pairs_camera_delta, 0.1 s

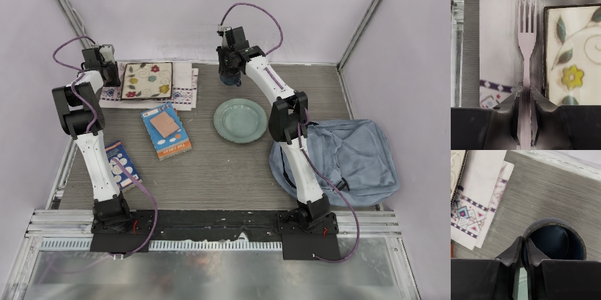R -14 -322 1010, -40 -27 88, 91 -26 33, 7. L -476 -302 1102, -5 -35 93, 100 -3 4, 10. Camera 863, 2 -47 -88

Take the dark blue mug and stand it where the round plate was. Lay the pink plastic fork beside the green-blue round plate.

R: position x=-1 y=-6 z=-4 rotation rx=+1.4 ry=-0.6 rz=+0.4 grip=-7 | L: position x=-1 y=-18 z=-42 rotation rx=+1.5 ry=-1.1 rz=-1.2 grip=-10
